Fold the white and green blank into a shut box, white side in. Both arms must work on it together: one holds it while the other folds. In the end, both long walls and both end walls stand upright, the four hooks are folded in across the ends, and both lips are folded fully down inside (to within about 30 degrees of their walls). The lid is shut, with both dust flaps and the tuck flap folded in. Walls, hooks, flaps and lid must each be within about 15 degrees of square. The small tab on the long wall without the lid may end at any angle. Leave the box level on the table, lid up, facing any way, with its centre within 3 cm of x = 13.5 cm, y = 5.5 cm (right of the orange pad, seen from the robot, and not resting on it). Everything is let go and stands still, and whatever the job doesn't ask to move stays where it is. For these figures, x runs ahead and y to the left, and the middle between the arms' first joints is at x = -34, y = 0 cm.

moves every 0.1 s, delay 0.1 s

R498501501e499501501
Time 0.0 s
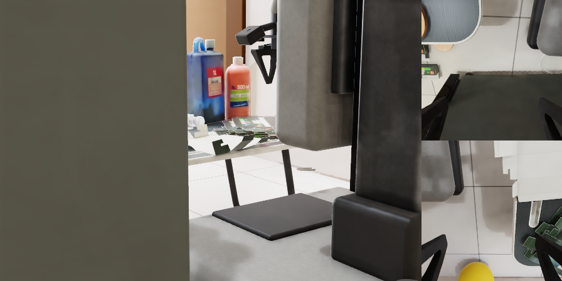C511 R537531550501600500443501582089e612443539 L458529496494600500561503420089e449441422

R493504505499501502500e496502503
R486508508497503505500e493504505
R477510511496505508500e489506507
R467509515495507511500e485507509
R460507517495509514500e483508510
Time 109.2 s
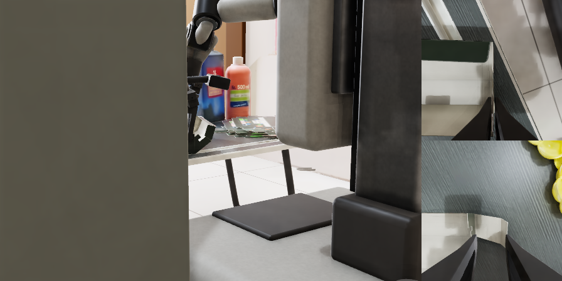C511 R479554582474596492479502598029e563479544 L489558537523597505521500402003e455458465

R495492504
R497495502
R498497502
R498498501
R500498501
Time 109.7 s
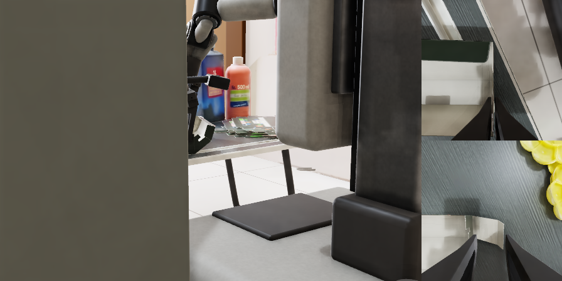C511 R478553583472596493479501598029e563479544 L489558537523597505521500402003e455458465

R500499501
hold
hold
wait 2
R500502505494501498500
R499504510489501497500
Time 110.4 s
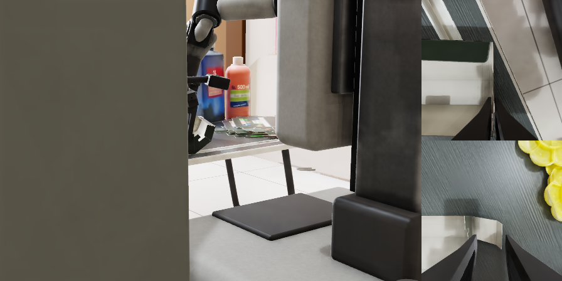C511 R478552583472596492479502598029e562479544 L489558537523597505521500402003e455458465

R500507507492500498500
R497510498496499500500
R497512493497499500500
R501516492
R502511495
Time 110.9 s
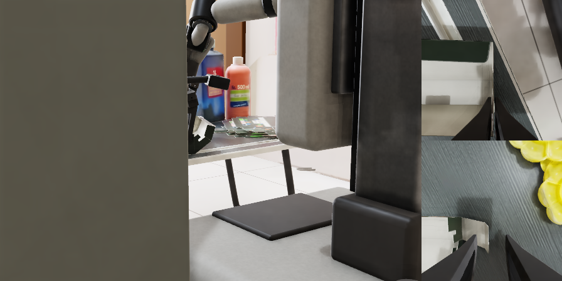C511 R478556587474595485480510597029e555477543 L489558537523597505521500402003e455458465

R501505497
R499501498500499500471
R499501498500499500471
R500502498499499500484
R500502498
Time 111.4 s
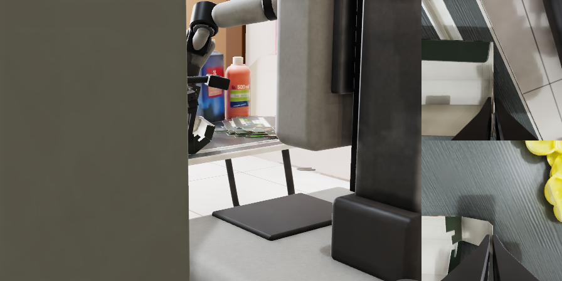C511 R478557586474595484480511597003e555478543 L489558537523597506521501402003e455458465

R500501498
hold
R501501498506500501497
R501501498512500502497
R502502499515501503497
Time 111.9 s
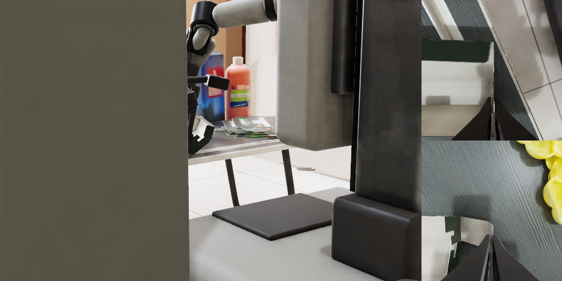C511 R477557586473596489479505598003e557479543 L489558537522597506522501402003e455458465

R503503499515501503497
R503503499515501503497
R503502500515501503497
R503502500515501503498
R503503499515500502498
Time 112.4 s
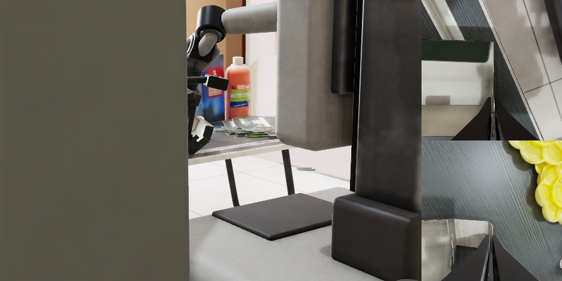C511 R477557585467593515480478595003e567486542 L489558537522597506522501402003e454458465

R503502499515500502498
R503502499515501503498
R503502500509501502498
R502502500503501500498
R502501499
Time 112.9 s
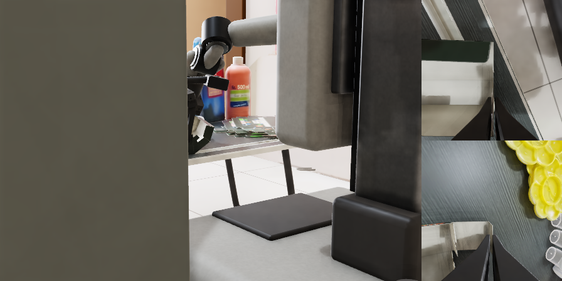C511 R478558585462586534482457589003e571491540 L489558537522597506522501402003e454458465

hold
R502501500500500499516
R502501500500500499516
R501501499500500499512
hold
hold
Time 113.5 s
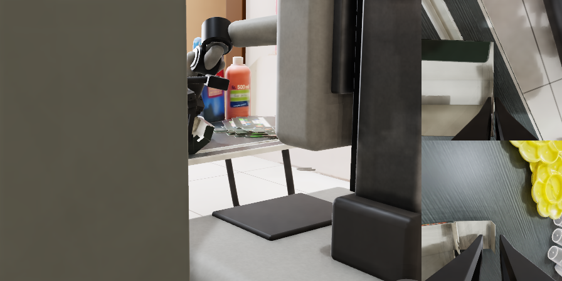C511 R478559585463587534481458589017e571491540 L489558537523597506522501402003e454458465

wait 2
R501493498498500500500
R501485496496500499500
R500479497490500497500
R500478497484501496500
R499482502483501495500
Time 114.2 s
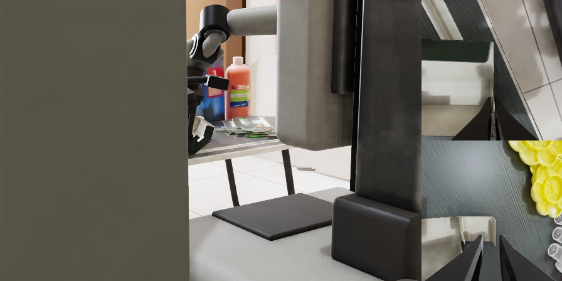C511 R478553582467591524479468592017e570487542 L489558537523597506522501402003e454458465

R499489507482501494500
R498493502483501496500
R495493495484500498500
R495497494490499500500
R496498495493499500540
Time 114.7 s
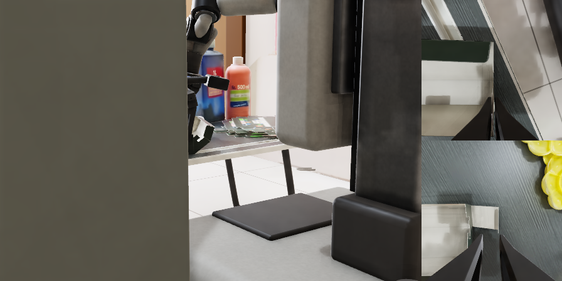C511 R480550583476597498480497598017e564477545 L489558537523597506522501402003e454458465

R497499494493499500540e494492501
R498499494492500500527
R497498496495500500507
R496499497
R496498498
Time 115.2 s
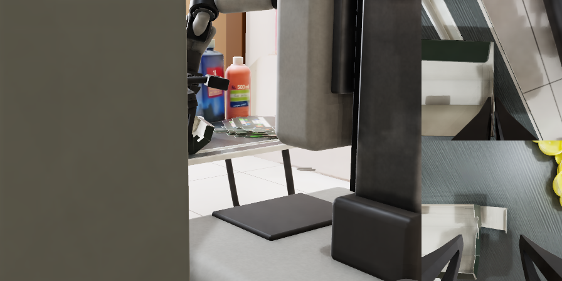C511 R480550581478597488481507598057e561475545 L489558537523597506522501402003e454458465

R497498499
R497499499
R497499499
R498500499
hold
hold
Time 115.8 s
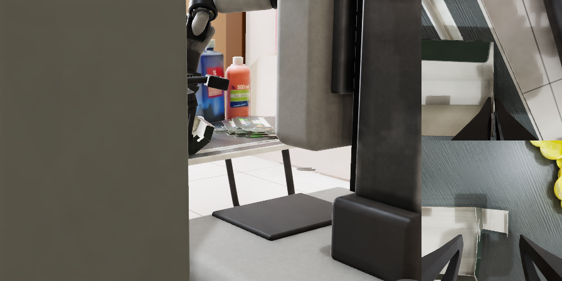C511 R480550581478597488480508598057e560475545 L489558537523597506522501402003e454458465

hold
R499510499
R497521498
R498524498
R500524498
R501517500
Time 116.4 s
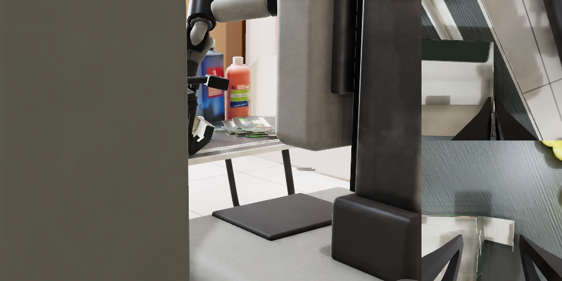C511 R478556579477596486479510597057e558477544 L489558537523597506522501402003e454458465

R501513501
R501508500
R501504499
R502498498
R502495497502500499500
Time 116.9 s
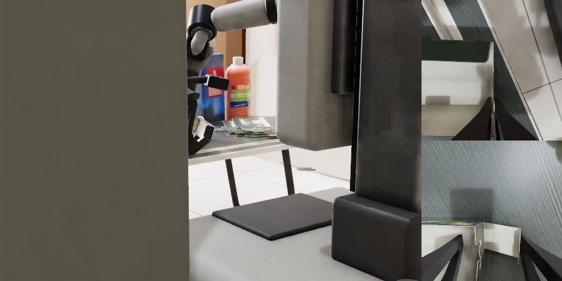C511 R478560578477596486479509597057e558480543 L489558537523597506522501402003e454458465

R504495498503501498500
R504495496503501497500
R503495497502501498488
R502495500502501498488
R504496500503501498494
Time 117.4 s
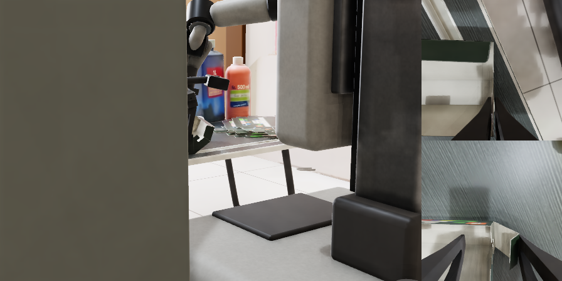C511 R478558576479597488479507598048e559479543 L489558537523597506522501402003e454458465

R504496497503500498500
R504497494502500498500
R505498494502501498500
R505499494503501498500
R505500493503501498500
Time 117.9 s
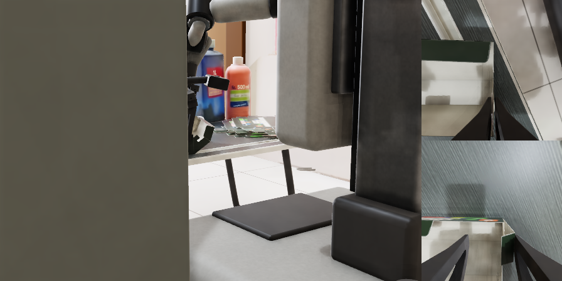C511 R479556573481598491479505598045e561479544 L489558537523597506522501402003e454458465

R504501496
R503501500
R503496504
R503489507
R502485508502501499500
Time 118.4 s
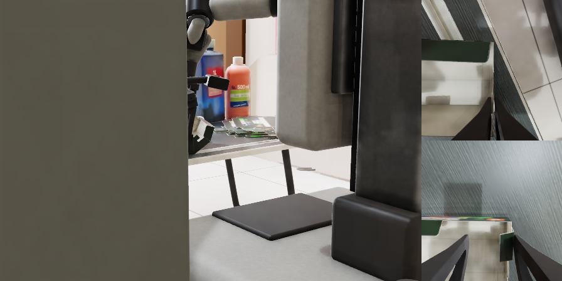C511 R480555571482598492479504598045e561478544 L489558537523597506522501402003e454458465

R501481509504501500500
R500488508
R502495510
R502499510
R500499506
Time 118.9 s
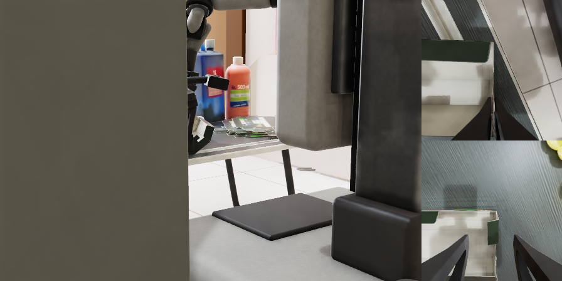C511 R480549575482598495480501598045e561475545 L489558537523597506522501402003e454458465

R499499504500500500469
R498500503500499500469
R500502504501500500481
R500504503
R500505503
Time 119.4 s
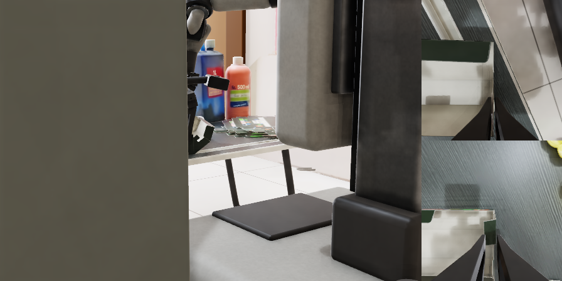C511 R479550576482598494480503598012e561475545 L489558537523597506522501402003e454458465

R500504503
R501504503
R500502504
R500500504
R500500504
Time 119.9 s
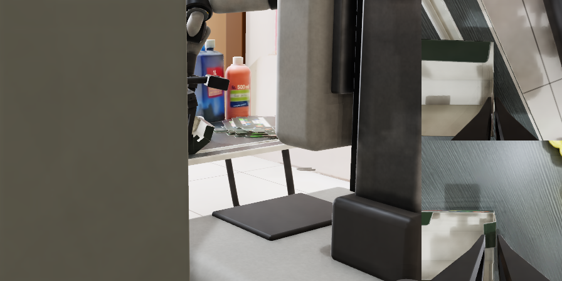C511 R479551575482598494480503598012e560475545 L489558537523597506522501402003e454458465

R500500504
R500500503
R500500502
hold
hold
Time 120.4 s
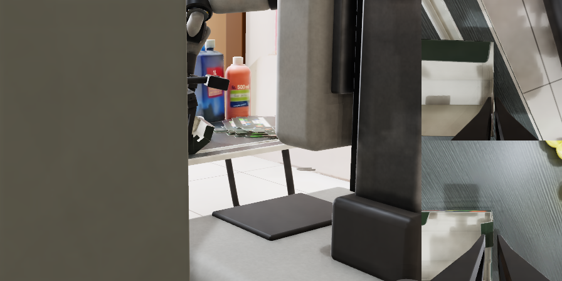C511 R479551576482598495480501598012e560476545 L489558537523597506522501402003e454458465

hold
R500504501
R500508501
R500511500
R500511500
R499510499
R501512497
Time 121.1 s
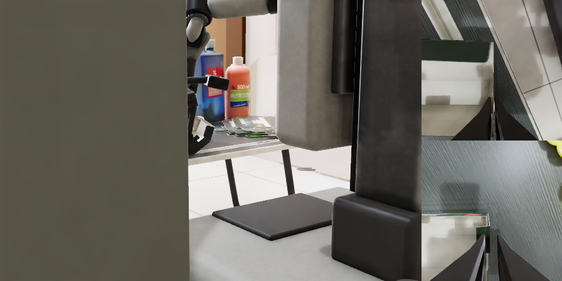C511 R479554577482598496480500598012e559477544 L489558537523597506522501402003e454458465

R502513496
R502513497
R503512496
R506512496
R507512495498500498487
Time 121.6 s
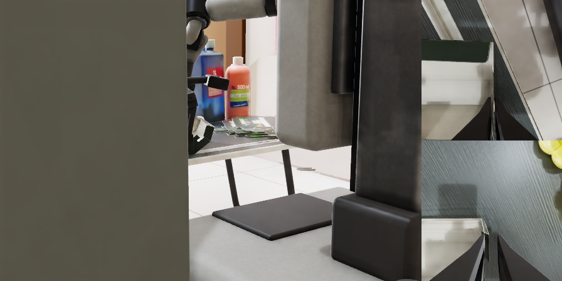C511 R477555578480598497480499598013e558478543 L489558537523597506522501402003e454458465

R507512494498500498487
R509512496498500498500
R509512495498501498500
R509512495498501498500
R509511495498500498500
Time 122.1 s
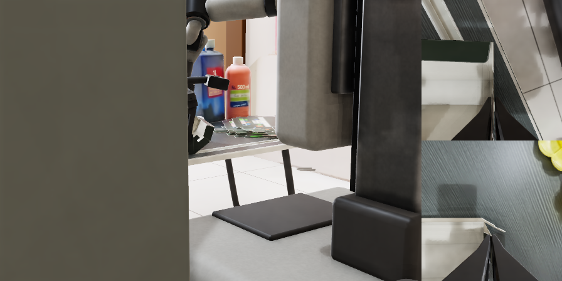C511 R476555578479598497479498598002e558478543 L489558537523597506522501402003e454458465

R509511495498500497498 L500500500500500500514
R509512495498500497498 L500500500500500500510
R509512495498500497498 L500500500500500500507
R509511495497501497498
R509512494497501497498
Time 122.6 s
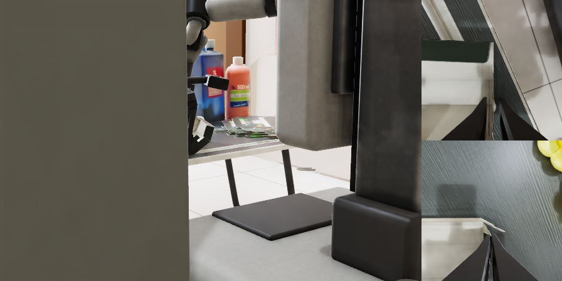C511 R476555578479598498480498598002e558478543 L489558537523597506522501402012e455458465

R509511494497500498498
R509511494498500498498 L498498500499500504500
R509511494498500497498 L496496499498499508500
R509511495498500497498 L496495499498500510500
R509511494497500498498 L497495501499502510500
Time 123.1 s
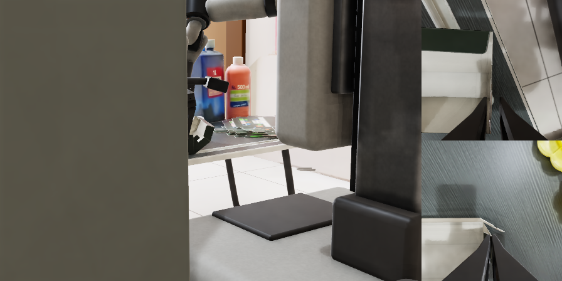C511 R476555578479598498479498598002e558478543 L487558536516599504524500403012e455457466

R509511494497500498498 L498497501499501506500
R509511495498501497498 L501498501
R509511495498501497498 L501499500500501500488
R509511495498500497498 L501499500500501500488
R509511495497500497498
